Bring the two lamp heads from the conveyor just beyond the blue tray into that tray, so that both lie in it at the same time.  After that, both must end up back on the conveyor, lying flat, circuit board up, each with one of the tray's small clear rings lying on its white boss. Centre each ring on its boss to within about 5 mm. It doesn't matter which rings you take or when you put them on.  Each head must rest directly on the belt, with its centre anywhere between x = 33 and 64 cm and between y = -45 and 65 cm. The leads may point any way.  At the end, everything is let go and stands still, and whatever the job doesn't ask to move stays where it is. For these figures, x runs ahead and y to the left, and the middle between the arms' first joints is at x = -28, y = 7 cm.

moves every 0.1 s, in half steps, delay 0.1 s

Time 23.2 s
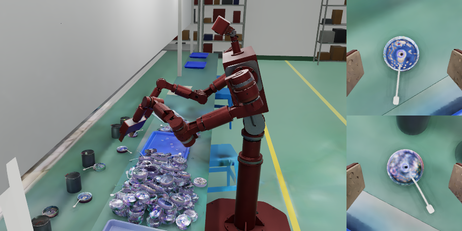C520 R443690738446582482469500595074e547657764 L433690679456583532560501580074e506638597

hold
hold
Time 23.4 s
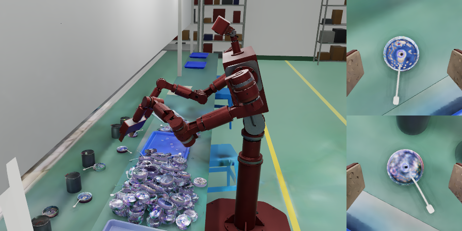C520 R443690738446582482469500595074e547657764 L433690679456583532560501580074e506638597

hold
hold
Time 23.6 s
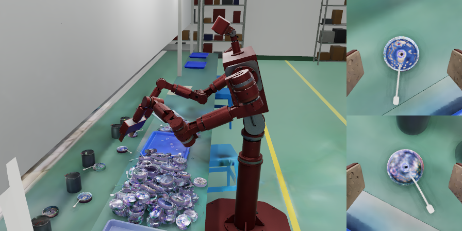C520 R443690738446582482469500595074e547657764 L433690679456583532560501580074e506638597

hold
hold
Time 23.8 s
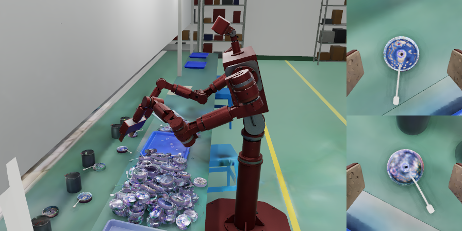C520 R443690738446582482469500595074e547657764 L433690679456583532560501580074e506638597

done
